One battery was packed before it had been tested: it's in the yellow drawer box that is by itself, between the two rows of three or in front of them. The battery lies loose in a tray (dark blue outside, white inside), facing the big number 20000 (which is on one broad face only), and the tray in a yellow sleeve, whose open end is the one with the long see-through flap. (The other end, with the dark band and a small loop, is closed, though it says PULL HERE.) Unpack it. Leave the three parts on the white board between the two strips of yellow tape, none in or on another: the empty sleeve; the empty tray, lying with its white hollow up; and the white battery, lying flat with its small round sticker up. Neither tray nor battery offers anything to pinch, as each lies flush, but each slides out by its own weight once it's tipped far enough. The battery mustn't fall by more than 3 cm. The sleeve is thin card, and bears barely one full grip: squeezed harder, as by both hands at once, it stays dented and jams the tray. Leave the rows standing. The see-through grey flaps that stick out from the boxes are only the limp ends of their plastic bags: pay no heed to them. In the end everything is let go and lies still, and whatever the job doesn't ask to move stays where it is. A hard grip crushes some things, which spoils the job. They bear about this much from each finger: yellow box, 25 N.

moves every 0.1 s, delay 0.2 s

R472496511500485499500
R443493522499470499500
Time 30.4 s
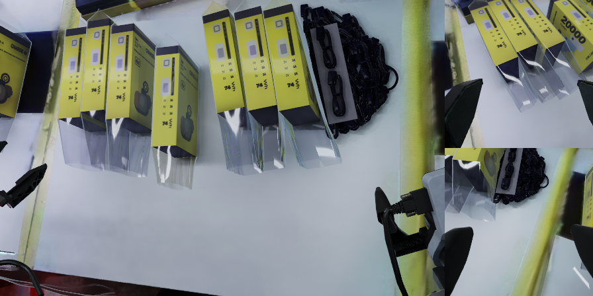C570 R521634267468556576594514530082e521630211 L389631283535558574589504455082e375628221

R422494526499465499500
R418500522497470499500
R421507518498478500500
R448508508496489499500
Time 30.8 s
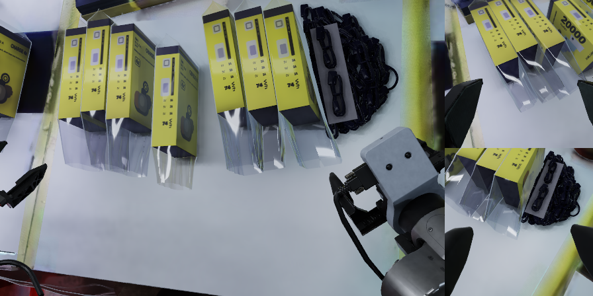C570 R500630277445555563579511560082e522628221 L389631283535558574589504455082e375628221

R448509506495494498500e506477522
R441507508496499496500e502475531
R417506504496498499500e496473540
R404507500496502501500e491469545
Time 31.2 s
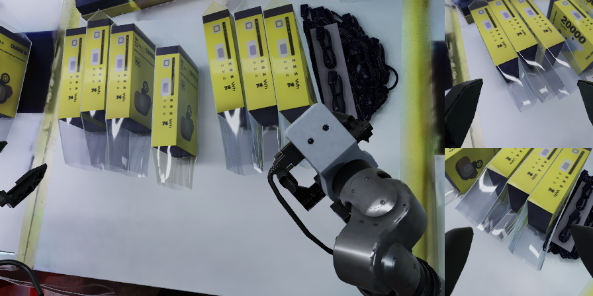C570 R486634283442558557574509566082e519626233 L389631283535558574589504455082e375628221

R401509497495509502500e485463550
R411521494492519504500
R454528491487519502500e474494531
R485524491490510500500
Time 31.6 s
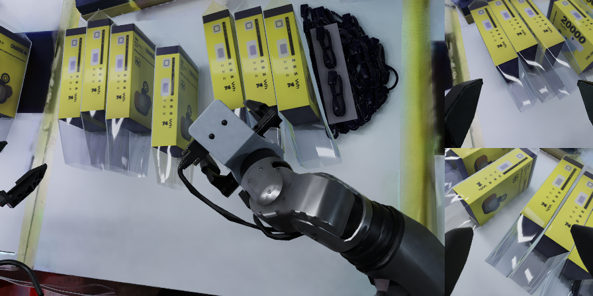C570 R456634286444553563576504565082e517619244 L389631283535558574589503455082e375628221

R504504501498505499500
R497497501
R497495501
R497495501
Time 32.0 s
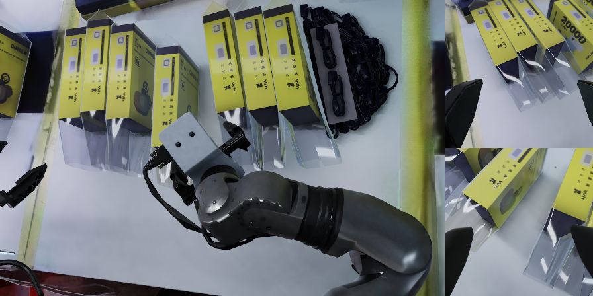C570 R452640284450560563582509557082e512618250 L389631283535558574589503455082e375628221

R498495501
R499496501
R499497501
hold
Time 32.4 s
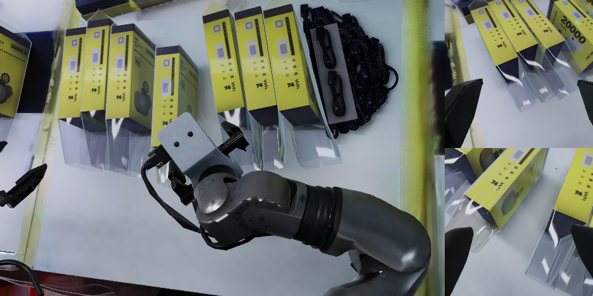C570 R452639284449559563582509557082e512618250 L389631283535558574589503455082e375628221

hold
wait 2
R483503506501510500500
R465506512502520500500
R459514514502527499490
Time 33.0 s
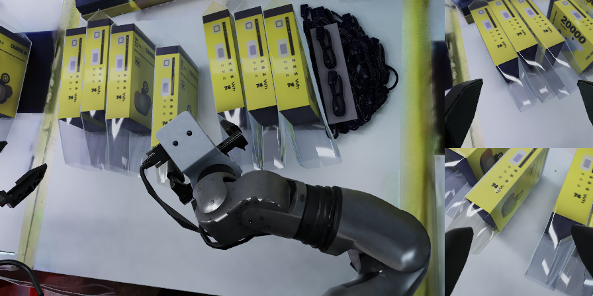C570 R450639285452558565584509554082e507620252 L389631283535558574589503455082e375628221

R470520518503532496490
R479522516504533496494
R486523517505532497500
R496515513505521498500
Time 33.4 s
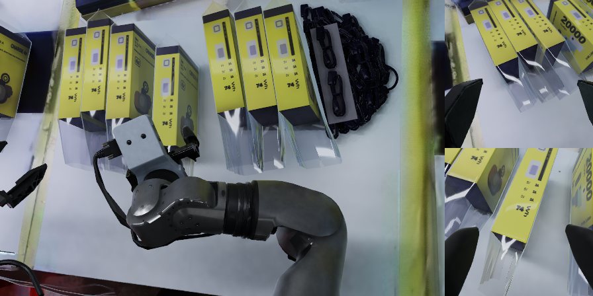C570 R433644288473558577596510526072e488626255 L389631283535558574589503455082e375628221

R502506507504511497500e481519482
R504499503503504497500e491516485
R504495504504502498500e496507493
R508492509506502496500e508493509
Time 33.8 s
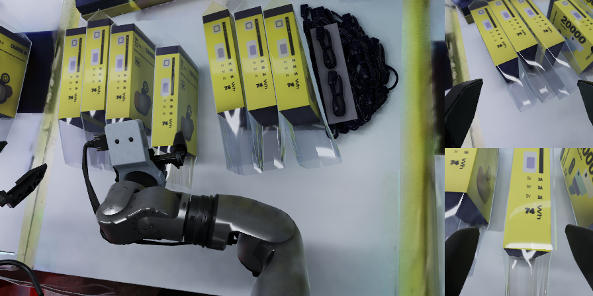C570 R429650289487559580599510509072e477631251 L389631283535558574589503455082e375628221

R500496502504499498500e508492510
R496497499502498499500e506493509
R499498500e509492511
R497500497e507493509
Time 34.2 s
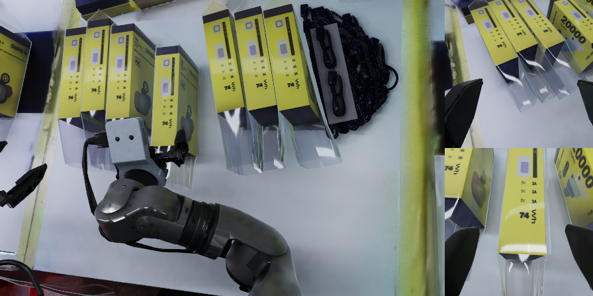C570 R432648292491555583600506507072e474634248 L389631283535558574589503455082e375628221

Re508493509
Re509492511
Re509492511
Re509492511
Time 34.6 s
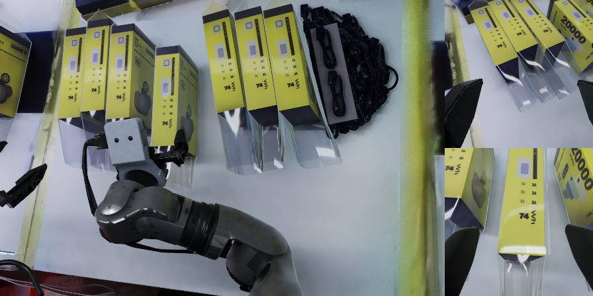C570 R431648291490556583600506508072e475634248 L389631283535558574589503455082e375628221

R500510509501502500500
R501520518500505500500
R503526522500507500500
R502524521500507500500
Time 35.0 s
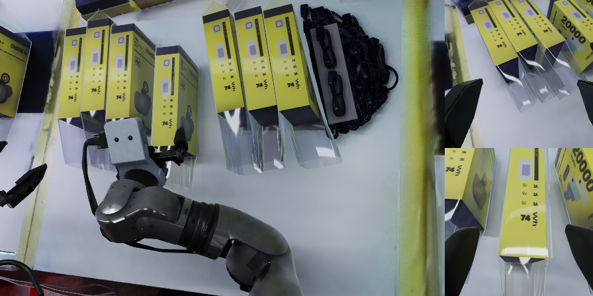C570 R431651294492555583600506506072e474634248 L389631283535558574589503455082e375628221

R501518516501504500500
R501513513
R501507508e496501497
R500502504e496502497
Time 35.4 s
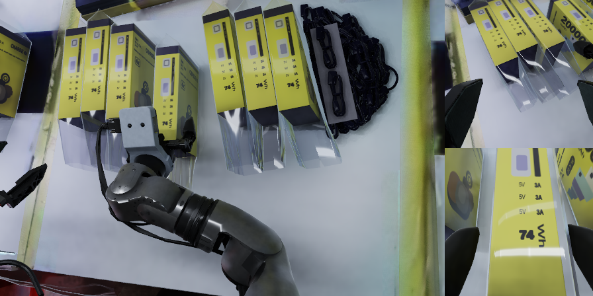C570 R432658300496555583600506501072e473634248 L389631283535558574589503455082e375628221

R500500502500500500494
R501500502500500500494
R500500500500500500488
R500500500500500500488
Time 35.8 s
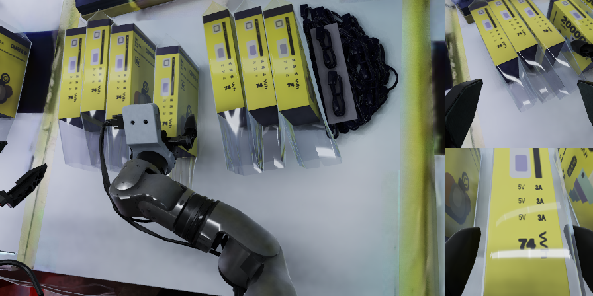C570 R432659301496555583600506501067e472634247 L389631283535558574589503455082e375628221

R500500500500500500488
R500500500500500500488
R500500500500500500488
R500500500500500500488
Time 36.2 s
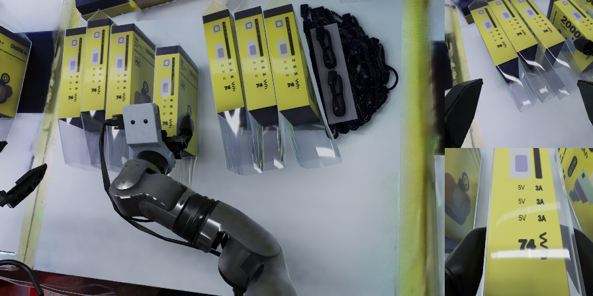C570 R432659301496555584600506501049e472634247 L389631283535558574589503455082e375628221

R500500500500500500488
R501500500500501500488
R501500500500501500494
R501500500500501500494
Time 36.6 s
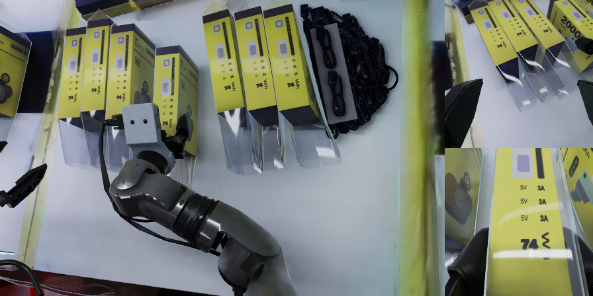C570 R432659301496555584600506501044e472634247 L389631283535558574589503455082e375628221

R500500500500500500494
R500500500500500500504
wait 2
R502494498500498500500
R504487496500495500500
R508486492500488500500
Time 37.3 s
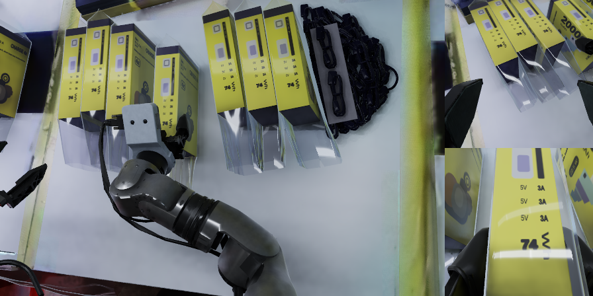C570 R432659301496555584600506501044e474634247 L389631283535558574589503455082e375628221

R507486489500482502500
R510488485501475502500
R508489481501470504500
R509489480501469504500e544501494
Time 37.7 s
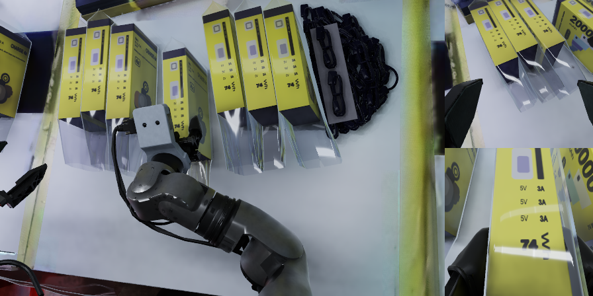C570 R439657297484557581599503517044e483636247 L389631283535558574589503455082e375628221

R506490480500470504500e540496493
R506490482500470504500
R509490483501470504500
R510490483500471504500
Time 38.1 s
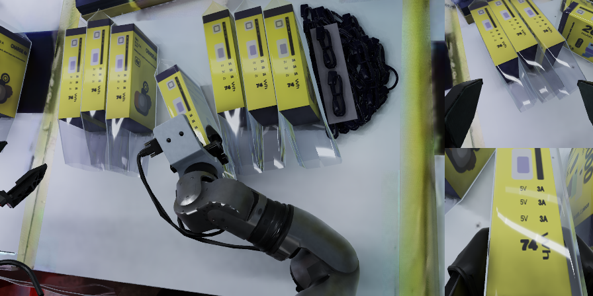C570 R446657290458558570587504549044e499635244 L389631283535558574589503455082e375628221

R509490483500470504500
R509491485500470504500
R511491487501471504500
R509491487501471504500 Le497496496
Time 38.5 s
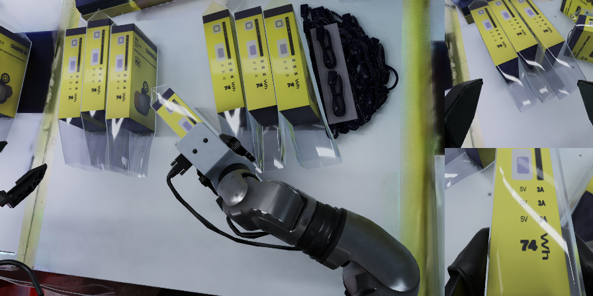C570 R453657284437559550566507575043e513627242 L389631283535558574589503455082e375628221

R507490487502471505500 Le497496496
R507491489502473505500
R509491492502475504500 L500498501
R507490494502477504500
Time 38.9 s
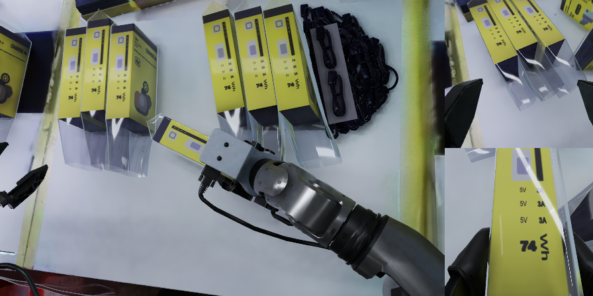C570 R459657279423558525538510592043e520620239 L389631283535558574589503455082e375627220

R508490495503478503500
R507492496503481503500 L511506499500506500500
R507494498503483503500 L522511497500513500500
R504498501503490503500 L531516496499518500500
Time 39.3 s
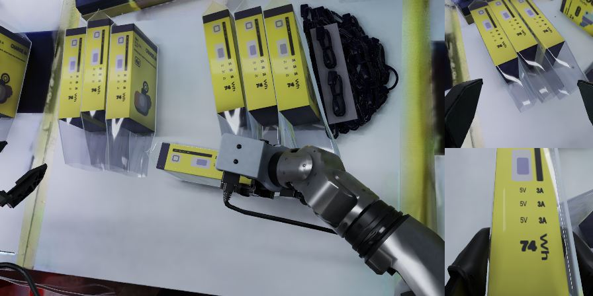C570 R463657276418557504513512598043e522618238 L390631283536557574589504454082e375627220

R502501502503495502500e497508499 L534516496500520500500
R501502503 L534516496500521499500
R502503503 L533516495500521499500
R504503503 L531516496499520500500
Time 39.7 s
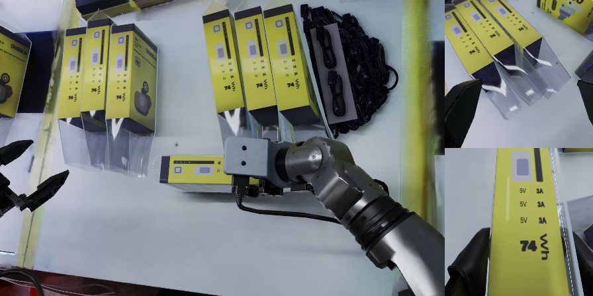C570 R463658275416555497503509600044e521618238 L400636282551557565577504436082e376629219

R504503502 L530517496499520500500
R504503502498502499531 L529516496499520499500
R504503502498502499531 L528515497500519500500
R504500502499502500520 L527515497500519500500
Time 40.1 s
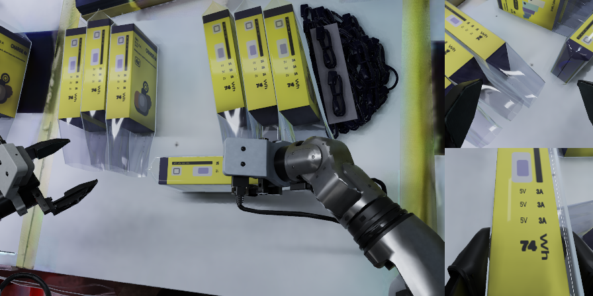C570 R463658275416555497502509600053e521620238 L410641280566557550560502420082e377630221

R504499502 L527515497500520500500
R523486501500504503500 L525515497499520500500
R542473500501507505500 L525514497499520500500
R552467497501508508500 L523514497499519500500
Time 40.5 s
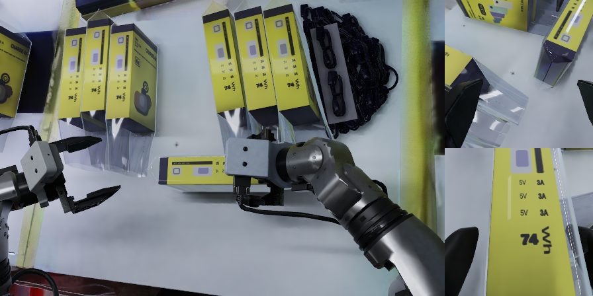C570 R466659276417556499505509599073e522618236 L418646279576556534540502408082e378630225

R547466496503507511500 L522514497500519500500
R547473498503508511500 L520513497500520500500
R547476499504508511500 L520512498499520500500e503496521
R542481500504509510500 L517511498499520499500e503494522
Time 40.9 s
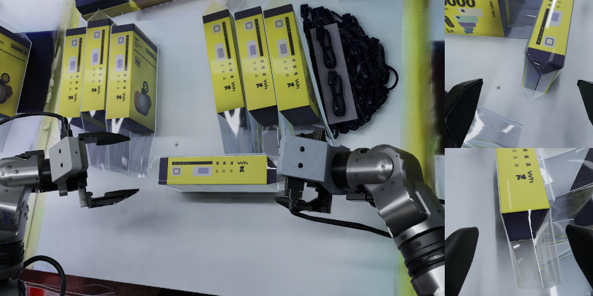C570 R485651273414550507514510598073e528611227 L425650279581556516518502402082e379630232

R538485501504509509500 L515510496499520499500
R523489502503506506500e501502491 L511506496499513498500
R512492503503503503500e500503495 L506502497499506499500
R504495503 L502500499
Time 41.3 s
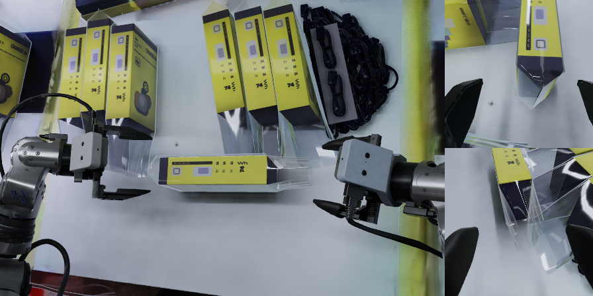C570 R497647272410541516522510597073e530609222 L430653279583556499497502400082e381629238

R504498502 L502498500
R503500501 L502498501
R503499500 L503497501
R502499500 L502498500
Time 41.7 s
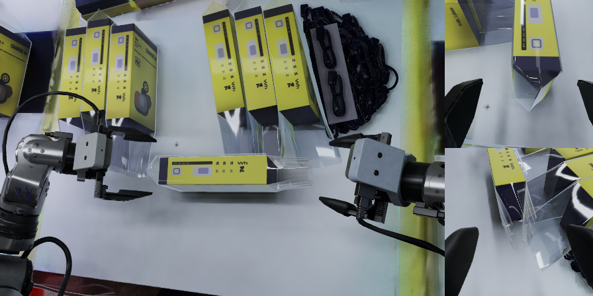C570 R498646272410539517522508597073e530610221 L429654278583556497496501400082e381629239

hold
hold
hold
hold
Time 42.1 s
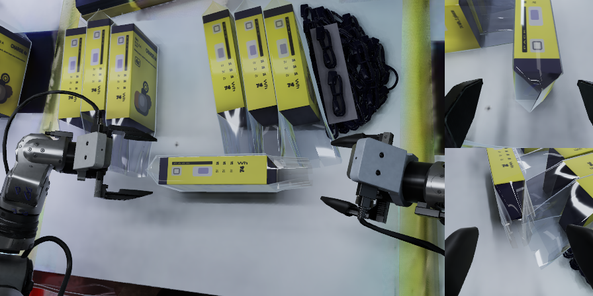C570 R498646272410540518523508597073e530609221 L430654278583556497496501400082e382630239

hold
L513512498
L525524496
L530531494
L526530495500499502500
L519526497
L516522497
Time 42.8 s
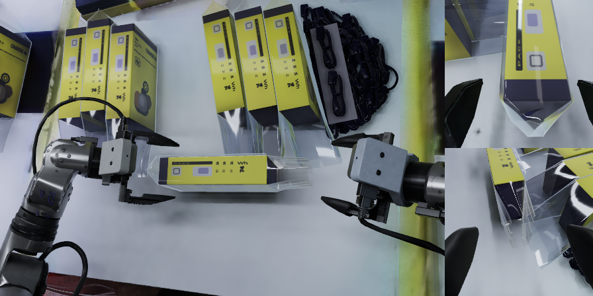C570 R498646272410540518523508597073e530609221 L440661276584554497496501400082e386634239

L508514498
L504507499
L500502500501499501494
L500502500501499501494
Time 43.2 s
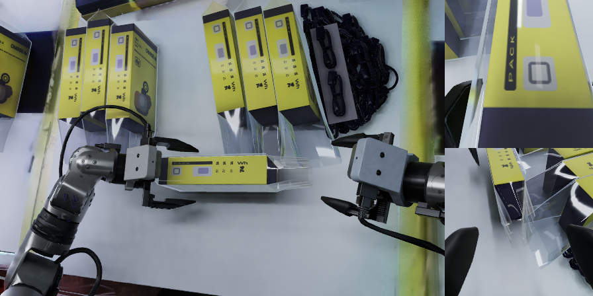C570 R498646272410539518523508597073e530609221 L443666276583555498496501400082e389637238

L500501500500500500488
L500501501500500501488
L500501500500500500488
L500501499500500500488
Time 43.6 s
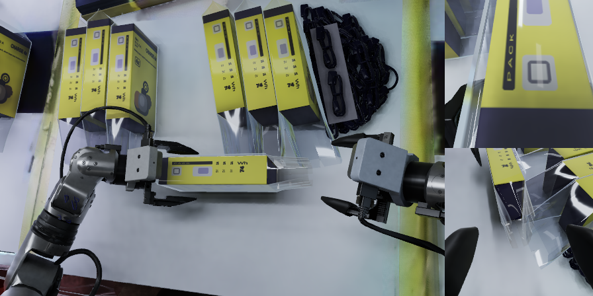C570 R498646272410539518523508597073e530609221 L444666276583555499497501400067e388637238

L500500499500500500488
L500500499500500500488
L500500500500500500488
L500500500500500500488
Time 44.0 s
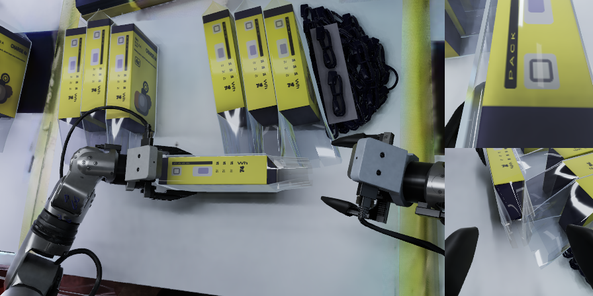C570 R498646272410539518523508597073e530609221 L444666276583555498497501400050e388637238

L500500500500500500488
L500500499500501500488
L500500499500501500494
L500500499500501500494
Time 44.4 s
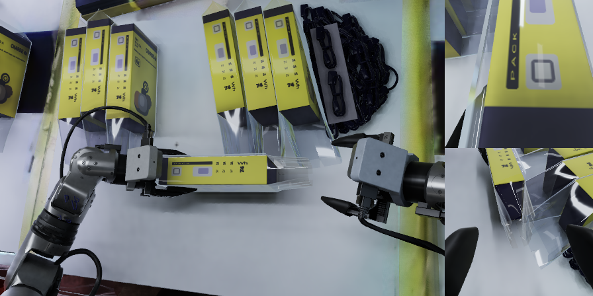C570 R498646272410539518523508597073e530609221 L444667276583555499498502400044e388637238

L500500499500500500494
L500500500500500500504
hold
hold
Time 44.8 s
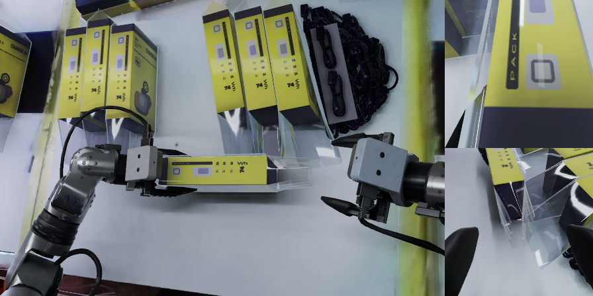C570 R498646272410539518523508597073e530609221 L444667276583556499498502400044e388635240

L501487500500500510500
L501474500500500519500
L503467499501500526500
L506468499502499526500
L511473498501499524500
L512478499501498523500
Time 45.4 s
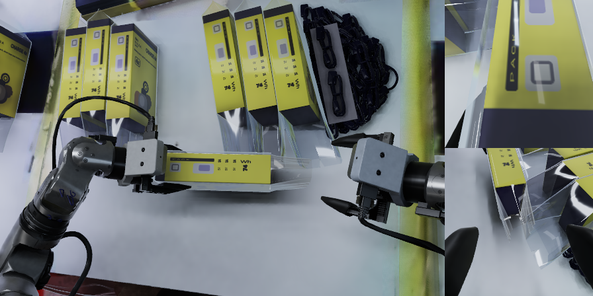C570 R498646272410539518523508597073e530609221 L444657276565576498495502400044e389630248

L509480499501498521500
L504480499501498519500
L493481501501498513500
L486482502501498507500
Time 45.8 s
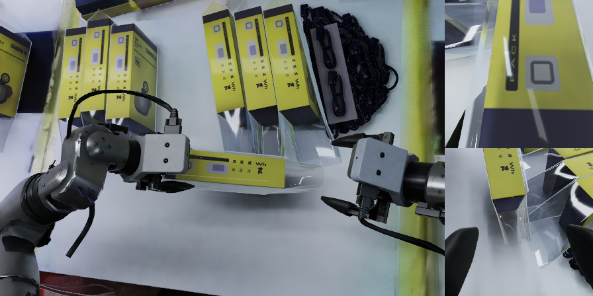C570 R498646272410539518523508597073e530609221 L447649275543590498494501400044e394620260

L480481504
L479479504e478475495
L476479505e473476489
L476481504501500496500
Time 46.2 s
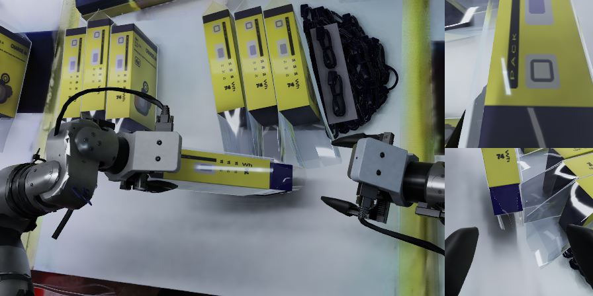C570 R498646272410539518523508597073e530609221 L440644275536593499495500400044e391612261

R484499501500498500500 L478495504501500489500
R468498503499495500500 L477507505502500484500
R458498503499493500500 L475520507502500477500
R457499501498492499500 L474528508503500473500e474517452
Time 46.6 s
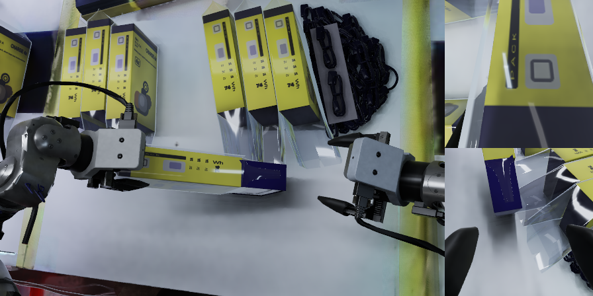C570 R493644273409538516521508598073e529610222 L430644275543590497496499400044e381610253

R460500500498492499500 L477532509504500471500e484520460
R462501500499492498500 L481531510505500470500
R466505500499493498500 L486527511505500474500
R468506499499493498500 L488522510505500479500
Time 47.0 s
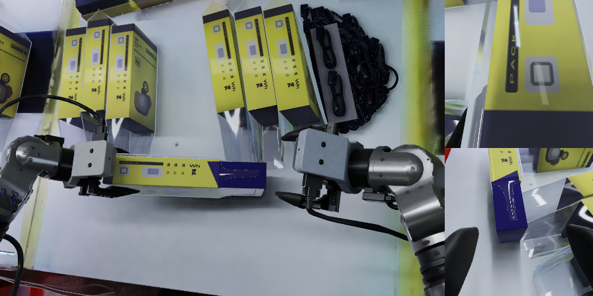C570 R479643275408538507511508599073e528612227 L422658274568573496497496400044e375619240

R474508499499493498500 L490516509505499486500
R480509499499492498500 L491511508504498490500
R489507500500495498500 L494505507503498494500
R495505500 L496501506502498497500
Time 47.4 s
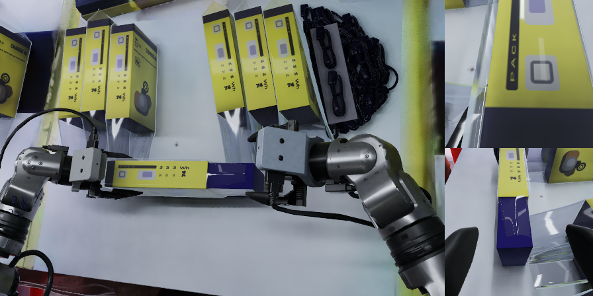C570 R470644275407538499503509600073e526615231 L419666275582558496495500400044e378626237

R499503499 L496501505501496500500
L497501505500496500500
L496501505500496500500
L496501505500496500500
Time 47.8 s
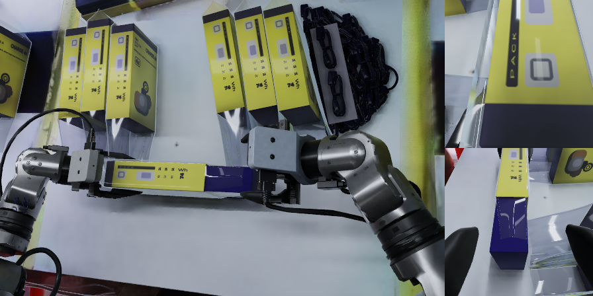C570 R469645275408539498502510600073e525616233 L419666275583555495493502400044e379628238

L497501505500496500500
L497501504500496501500
L498501504500496501500
L498501504500497501500
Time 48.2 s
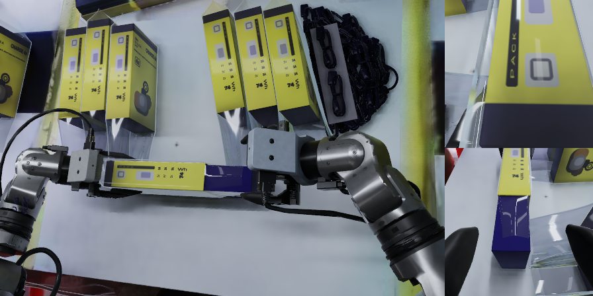C570 R469645275408540497501509600073e525616233 L419666276583555496493502400044e379628238

L497501504500497501500
L497501504
R489508498 L499500502500499500500
R479516496500501500500 L499500501500500500500
